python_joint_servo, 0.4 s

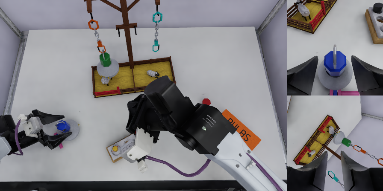R joints 45 87 96 -59 -22 -103, 262 3 308, 16 69 -70, 33 63 70, 28. L joints 28 91 35 -22 82 77, 274 273 90, 49 -86 -14, -87 -50 1, 70. Camera 68 -35 899, 37 2 -93, 0 -100 -2
right.servo_j([0.779, 1.516, 1.672, -1.023, -0.389, -1.805])
right.gripper.move(0.028)
left.servo_j([0.493, 1.590, 0.607, -0.379, 1.430, 1.352])
left.gripper.move(0.070)

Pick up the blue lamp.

left.servo_j([0.493, 1.590, 0.605, -0.379, 1.430, 1.350])
left.gripper.move(0.030)
